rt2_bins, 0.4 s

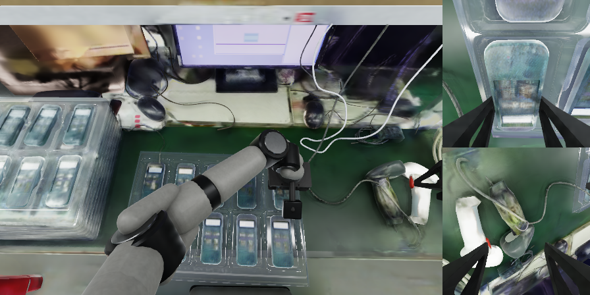R 393 -398 140, 17 36 -92, 29 87 40, 72. L 446 -87 30, 7 -3 -100, 6 100 -3, 53. Camera 194 78 700, 48 1 -88, 1 -100 -1

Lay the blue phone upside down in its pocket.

0 126 170 131 167 139 133 50 126 141 159 78 142 143 133
